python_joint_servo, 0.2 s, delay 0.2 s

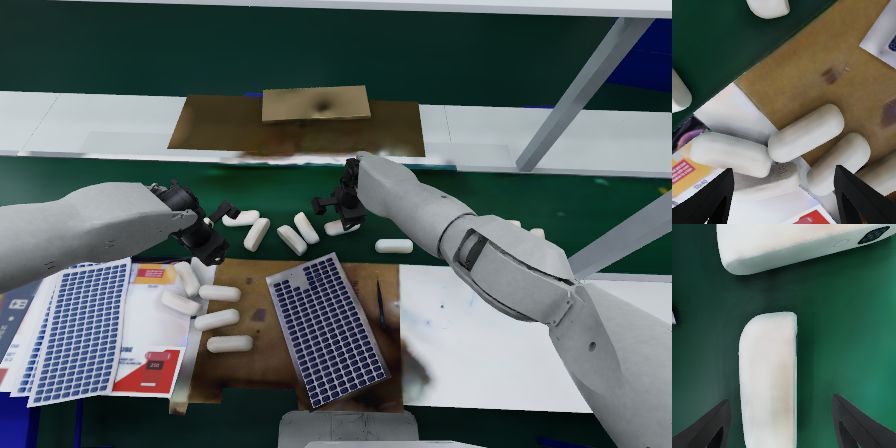R joints -50 -4 71 33 20 -6 63, 662 29 44, -6 18 -98, 95 30 0, 61. L joints 73 62 -111 -94 74 54 2, 503 350 149, 1 -1 -100, -64 -77 0, 60. Torso joints -127. Base. Head 0 60. Camera 163 60 874, 50 -1 -86, 0 -100 1
right.servo_j([-0.878, -0.077, 1.238, 0.583, 0.352, -0.112, 1.096])
right.gripper.move(0.061)
left.servo_j([1.279, 1.075, -1.943, -1.644, 1.296, 0.949, 0.036])
left.gripper.move(0.060)
torso.move(-0.127)
base.move(0.000, 0.000, 0.000)
head.move(0.000, 1.055)

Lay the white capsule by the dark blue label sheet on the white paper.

right.servo_j([-0.878, -0.044, 1.238, 0.506, 0.352, -0.074, 1.071])
right.gripper.move(0.062)
left.gripper.move(0.062)
